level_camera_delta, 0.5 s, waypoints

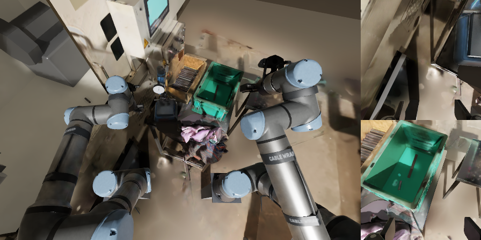R 332 585 454, 1 87 49, 100 0 -3, 87. L -260 780 445, -6 99 16, 99 5 11, 66. Camera 1017, 0 89 46, 100 0 0

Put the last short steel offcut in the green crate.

R500500500500500500501 L256491573492426486493
